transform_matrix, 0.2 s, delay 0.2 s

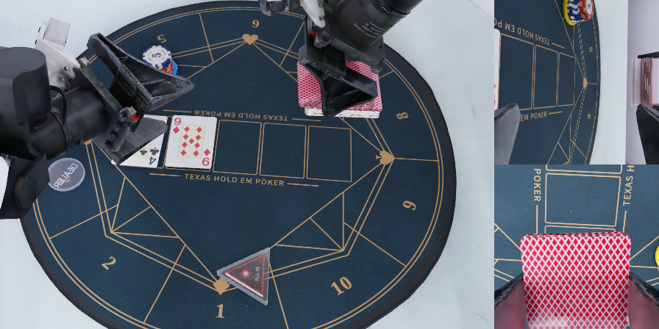R 389 -58 141, -2 56 -83, 100 1 -2, 63. L 367 132 124, 75 -59 -30, 1 -43 90, 80. Camera -127 16 731, 56 2 -83, 4 -100 0
right matrix: 0.000 1.000 -0.025 0.389 0.829 0.014 0.559 -0.058 0.559 -0.020 -0.829 0.141; gripper: 0.063
left matrix: 0.661 0.015 0.750 0.367 0.680 -0.434 -0.591 0.132 0.317 0.901 -0.297 0.124; gripper: 0.080

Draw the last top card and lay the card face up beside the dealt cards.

right matrix: 0.000 1.000 -0.026 0.388 0.829 0.015 0.559 -0.058 0.559 -0.022 -0.829 0.141; gripper: 0.056
left matrix: 0.725 0.148 0.673 0.375 0.689 -0.147 -0.710 0.097 -0.006 0.978 -0.208 0.133; gripper: 0.082
